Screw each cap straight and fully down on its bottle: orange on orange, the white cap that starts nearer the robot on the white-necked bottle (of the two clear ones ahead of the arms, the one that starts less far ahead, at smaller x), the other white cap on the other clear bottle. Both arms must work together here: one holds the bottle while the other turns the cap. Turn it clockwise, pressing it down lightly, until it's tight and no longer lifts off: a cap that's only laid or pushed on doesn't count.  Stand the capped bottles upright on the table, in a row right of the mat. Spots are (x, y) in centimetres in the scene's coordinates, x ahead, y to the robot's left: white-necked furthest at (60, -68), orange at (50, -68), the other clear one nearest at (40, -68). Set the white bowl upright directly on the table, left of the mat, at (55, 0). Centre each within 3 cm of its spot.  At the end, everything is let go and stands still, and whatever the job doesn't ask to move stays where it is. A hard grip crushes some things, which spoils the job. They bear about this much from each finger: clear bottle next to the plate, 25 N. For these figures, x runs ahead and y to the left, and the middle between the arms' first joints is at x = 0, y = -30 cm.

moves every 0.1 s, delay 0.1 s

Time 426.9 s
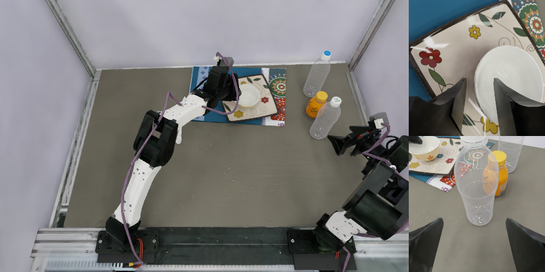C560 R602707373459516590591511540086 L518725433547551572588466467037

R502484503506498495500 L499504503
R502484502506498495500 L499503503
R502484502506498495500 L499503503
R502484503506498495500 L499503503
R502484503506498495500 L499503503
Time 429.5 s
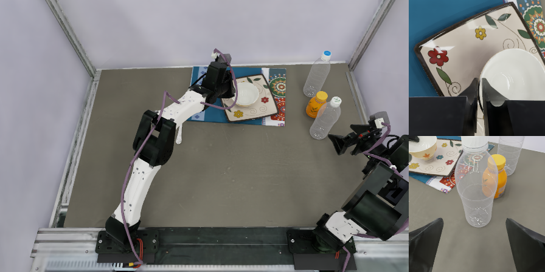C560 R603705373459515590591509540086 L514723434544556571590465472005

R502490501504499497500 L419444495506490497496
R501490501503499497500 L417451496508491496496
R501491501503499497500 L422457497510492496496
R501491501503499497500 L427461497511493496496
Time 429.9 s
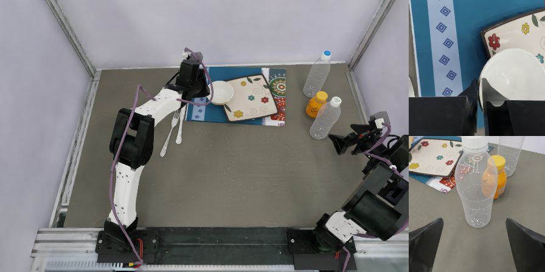C560 R603705373459514590591508541086 L482720432530560574594466489005

R501492501503499498500 L429462497511494496496
R501493501502499498500 L429461498512495496496
R501493501502499498500 L430459498512495497496
R501493501502499498500 L431460498512496497496
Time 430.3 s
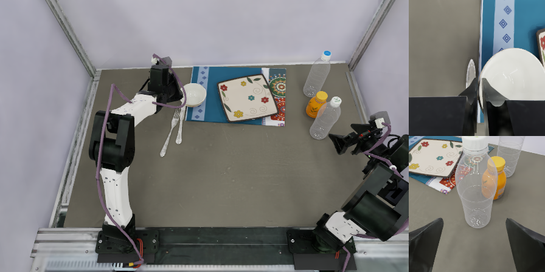C560 R603705373459514590591507541086 L459722430522561576594467500005

R501493501502499498500 L429462498512495498496
R500494501502499498500 L429465497512496498496
R500494501502499498500 L429467496511496499496
R500496500 L435473496510497500496
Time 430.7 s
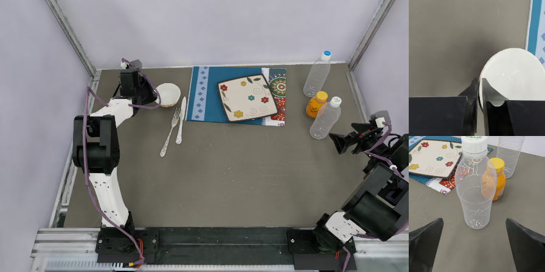C560 R603704374458514590591507541086 L433722429513559579593465511005

R500496500 L441477497510498500496
R500496500 L461488498510500500496
R500496500 L477499499510502500496
R500496500 L498506501509505500496
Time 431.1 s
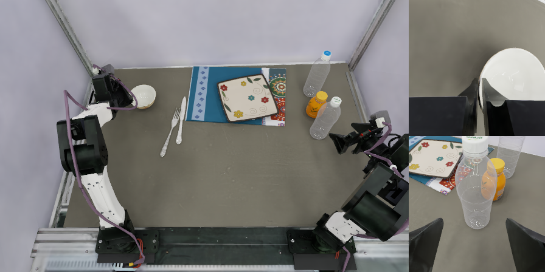C560 R603704374458514590591507541087 L409724427503557582592465521005

R501496500 L508510502507507500496
R501497500 L509509503506507500496
R501498501 L508506502505506500496
L508500501505505500496
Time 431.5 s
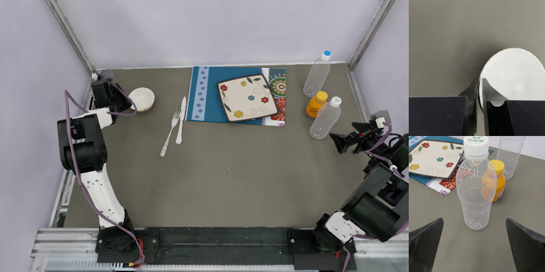C560 R603703374458513590591505542087 L409728428505554584592464518005

L507500498503505500496
L507501497502504500496
L507501496501504500496
L507501496501504500496
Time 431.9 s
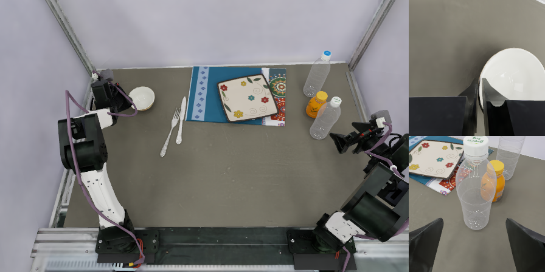C560 R603703374458513590591505542087 L409728429505552585592464516005

L507501496501504500496
L507501496501504500496
L507501496501504500496
L507501496501504500496
L507501496501504500496
L507501496500504500496
L506502496499503500496
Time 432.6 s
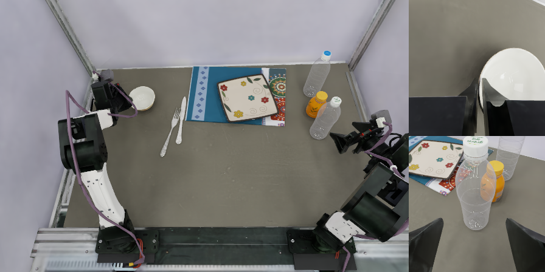C560 R603703374458513590591505542087 L409728429506551586592464515005

L504502496
L504502496
L504502496
L504502496
L503502496
L504502496
L503502496
L503502496
L503502496
L503502496
L503502496
L503502496
L503502496
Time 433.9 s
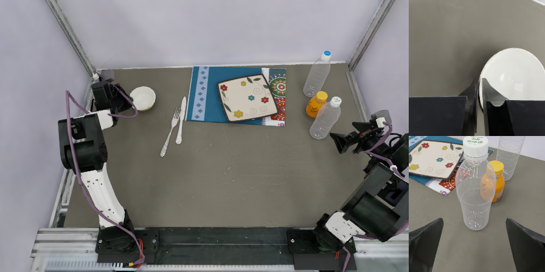C560 R603703374458513590591505542087 L410728429508550586592464513005

L502502496498501500532
L502502496498500500532
L502502496499500500528
L500498499
L500496500
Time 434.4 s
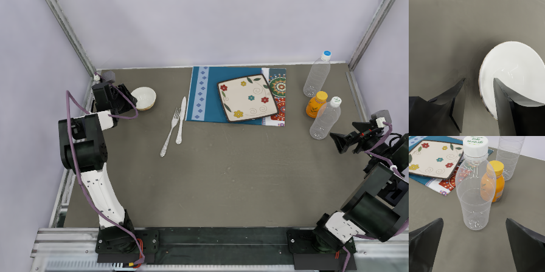C560 R603703374458513590591505542087 L411730427509552585592464513036

L500493502
L499493502
L499493503
L499493503
L498483503
L497474503
L494457500
L491439500
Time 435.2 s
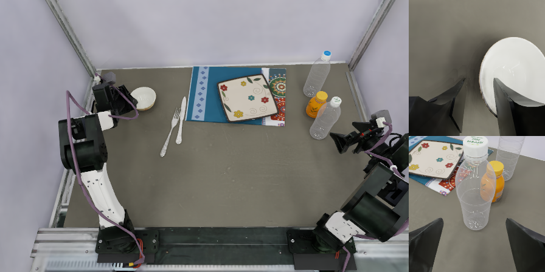C560 R603703374458513590591505542087 L411730426509554584592463513036

L487429486504499501500
L484426472505499502500
L485444468503499501500
L487467472
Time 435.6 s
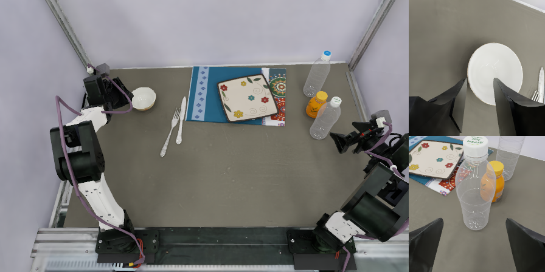C560 R603703374458513590591505542087 L410713422510551585592464511036

L492489481
L495503485496499500500
L497502485496499500500
L495492488
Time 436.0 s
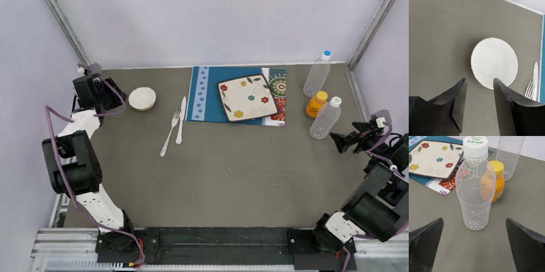C560 R603703374458513590591505542087 L408709417510552585592464512036

L493484490
L493482492502498501500
L494486494
L494490495
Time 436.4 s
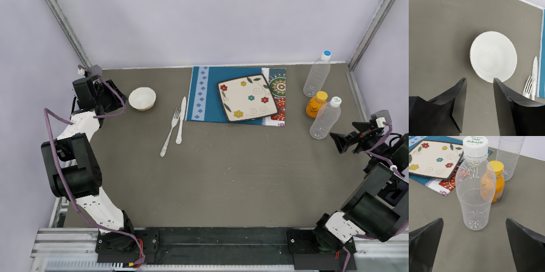C560 R603703374458513590591505542087 L408708414510552585593464511036

L494493496
L494492497
L494491498
L494490498
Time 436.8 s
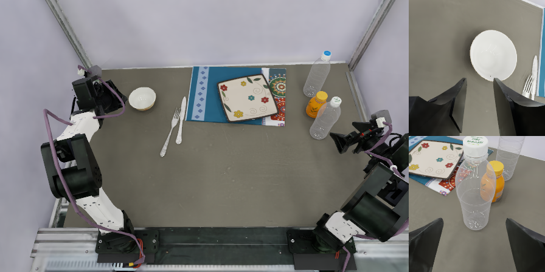C560 R603703374458513590591505542087 L408708414510553584592464512036

L494490498
L494490498
L494490498
L494490498
L494491499
L496493500
L497497500
L498499501
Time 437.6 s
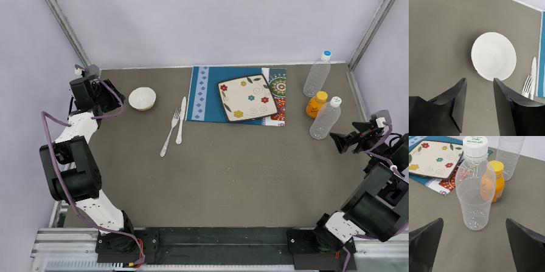C560 R603703374458513590591505542087 L407706413509552585592464512036

L498499501
L498499501
L498499501
L498499501
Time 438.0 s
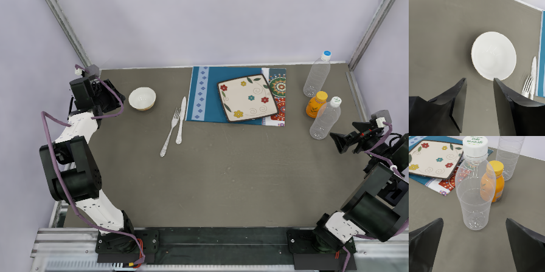C560 R603703374458513590591505542087 L407706413509552585592464512036

L498499501
L499499502
L499499501
L499499502
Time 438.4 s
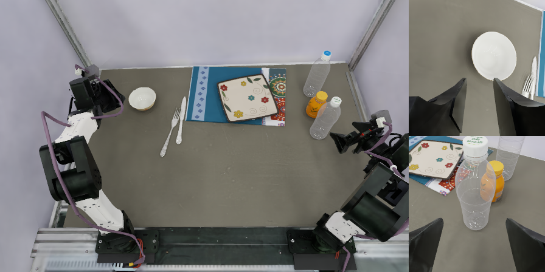C560 R603703374458513590591505542087 L407706413509552585592464512036

L499499502
L499499501
L499499502
L499499502
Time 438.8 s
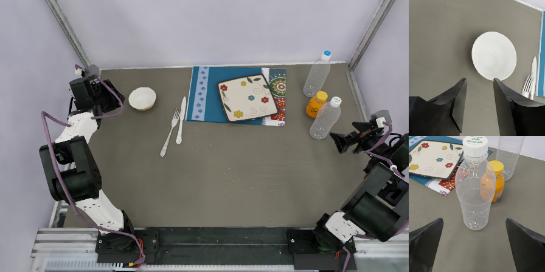C560 R603703374458513590591505542087 L407706413509552585592464512036

L499499502
L499499501
L499499502
L499499502
L499499501
L498499501
L498499501
L499499502
L499499502
done
